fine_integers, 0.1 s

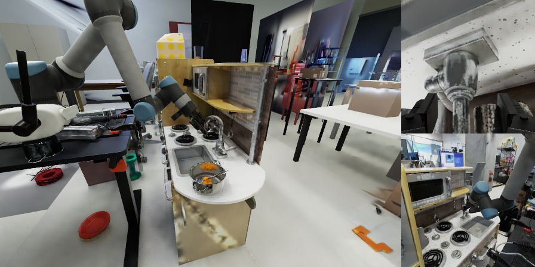R 688 -122 123, 58 -30 -76, 46 89 0, 46. Camera 481 -802 405, 24 89 -39, 97 -26 0
68782,-12200,12288,5808,23752,-2125,4622

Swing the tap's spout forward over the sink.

67653,-14397,12743,5275,24305,-1792,4607
